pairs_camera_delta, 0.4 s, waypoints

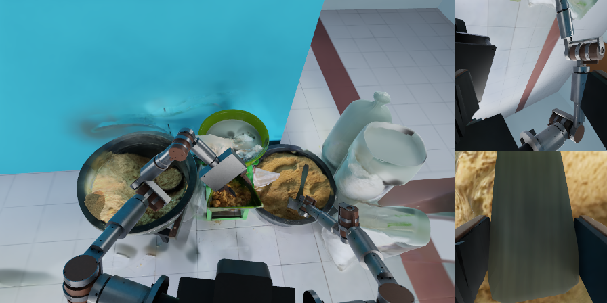R 429 308 1667, 17 -1 98, 94 29 -16, 47. L 48 131 1008, 64 64 43, 76 -60 -23, 66. Camera 1741, 3 -57 -82

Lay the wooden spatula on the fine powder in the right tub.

R: position x=+1 y=+1 z=+2 rotation rx=+0.0 ry=+0.1 rz=+0.0 grip=-13 | L: position x=+0 y=+0 z=+0 rotation rx=-0.1 ry=+0.1 rz=-0.1 grip=+1
